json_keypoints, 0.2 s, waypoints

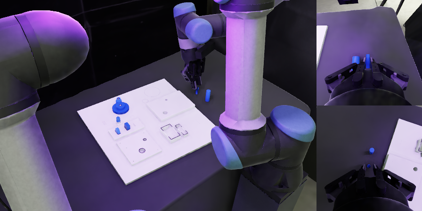R 444 -348 54, -25 -6 -97, -21 98 0, 25. L 510 324 77, -48 7 -88, 14 99 0, 13. Camera -272 427 835, 59 -48 -65, -63 -77 0
{"right": {"points": [473.4, -341.0, 169.9, 448.7, -369.7, 53.8, 439.2, -325.5, 53.7]}, "left": {"points": [567.8, 315.5, 182.5, 512.6, 339.9, 77.5, 508.0, 307.3, 77.5]}}

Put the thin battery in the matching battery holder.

{"right": {"points": [473.3, -340.9, 169.8, 448.6, -369.7, 53.8, 439.1, -325.4, 53.6]}, "left": {"points": [567.4, 315.6, 188.0, 511.8, 333.5, 82.6, 509.1, 313.7, 82.6]}}
